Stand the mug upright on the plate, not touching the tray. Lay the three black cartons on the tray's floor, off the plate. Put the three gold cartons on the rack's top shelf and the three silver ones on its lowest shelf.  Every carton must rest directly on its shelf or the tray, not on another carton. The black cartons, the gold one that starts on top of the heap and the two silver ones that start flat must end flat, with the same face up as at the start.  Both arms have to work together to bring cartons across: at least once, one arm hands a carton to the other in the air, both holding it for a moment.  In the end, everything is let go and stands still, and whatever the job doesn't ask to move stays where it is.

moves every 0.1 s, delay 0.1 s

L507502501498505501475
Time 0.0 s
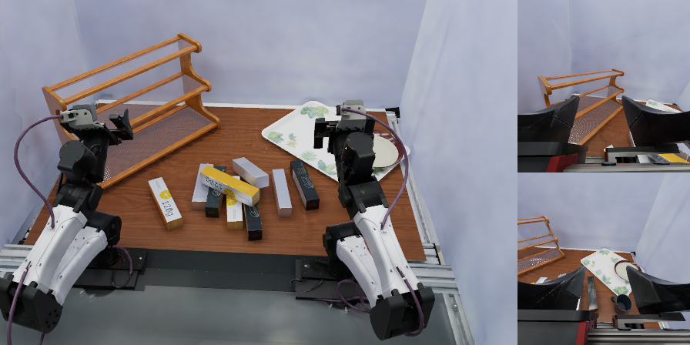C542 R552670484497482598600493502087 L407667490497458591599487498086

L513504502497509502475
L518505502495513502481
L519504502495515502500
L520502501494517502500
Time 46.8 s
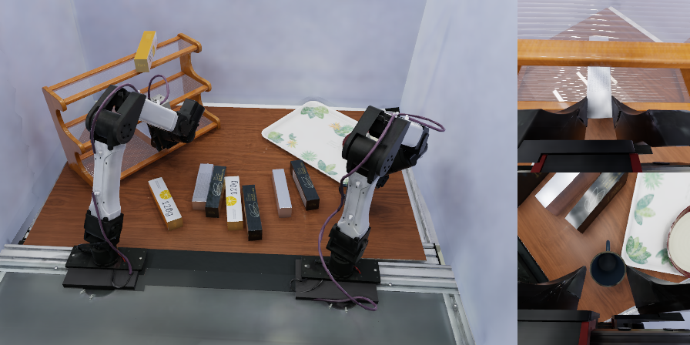C542 R573731489440571536553502585085 L418734544433540562568499573040

R502511503 L496512501
R502509503 L497513500499503501490
R502508502 L497515499498503501490
R501507502 L498517499498503500490
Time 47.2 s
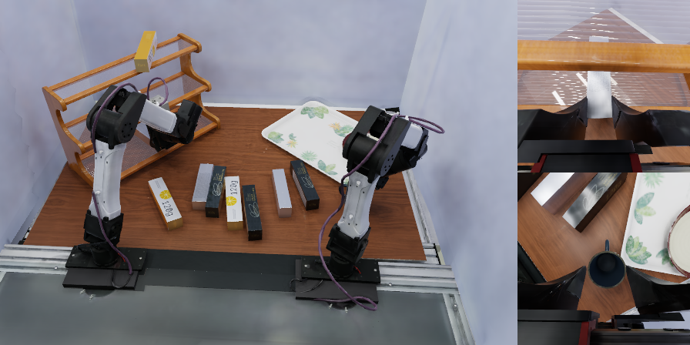C542 R573733489440572536553501585085 L417735546433539563568499573040

R501507502 L498514499498502500490
R501507502 L498511498498502500490
R501506501 L499509497498502500490
R501503501 L500508497498503500490
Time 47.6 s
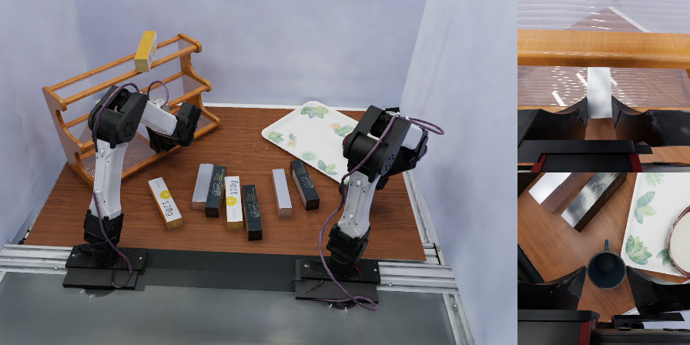C542 R573734489440571536552501585085 L417737546433539563568499573040

L499508496497503500490
L499508496497503500490
L500507497497502500490
L501503499
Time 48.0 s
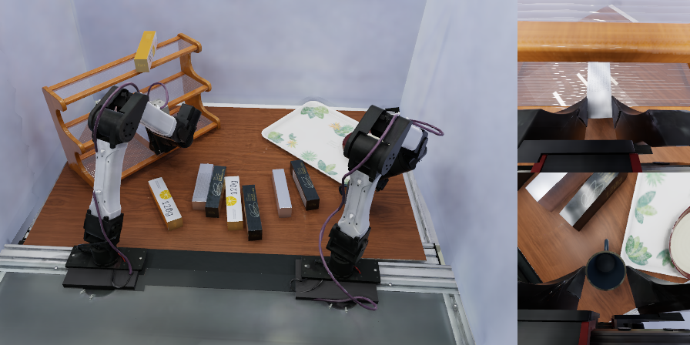C542 R574735489440571536552500586085 L416739545433539563569501573040

L502501501
hold
hold
hold
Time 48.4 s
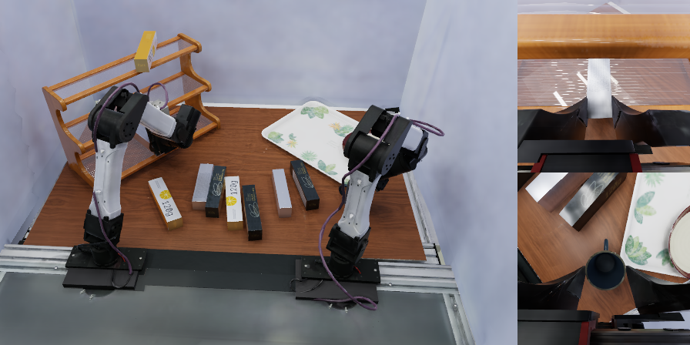C542 R574734489440571537552500586085 L416739545434540563569501572040

hold
hold
R499500500500501500460 L500500500500500500520
R499500500500501500460 L500500500500500500520
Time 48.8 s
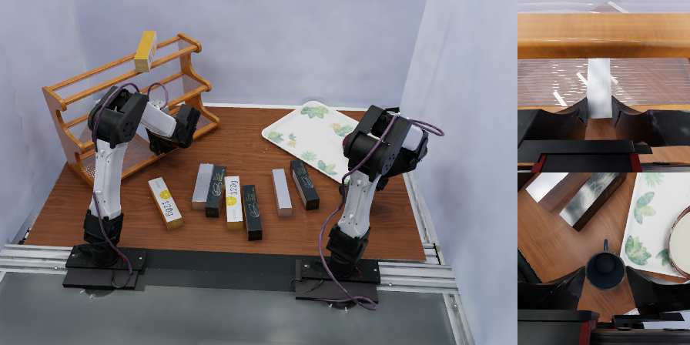C542 R574734489440571537552500586081 L417739546434540564569500572040

R499500500500500500460 L500500500500500500520
R500500500500500500460
R500500500500500500460
R500500500500500500460
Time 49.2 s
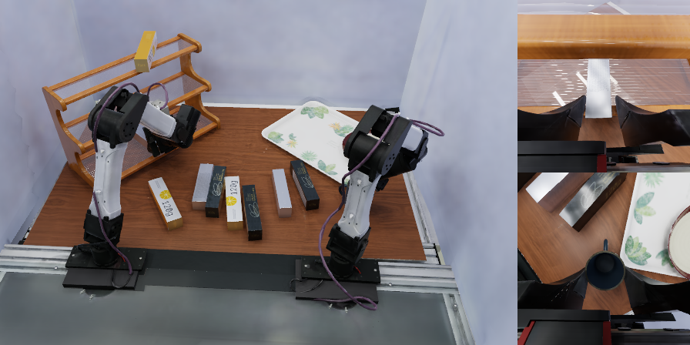C542 R574734489440571537552500586070 L417739546434540564569500572059

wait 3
L502498492498499501500
L504497485497499502500
R493488496500501503490 L510492478497499502500
R486475492500501506490 L517486475
R486463492501502505490 L523479472500500502500
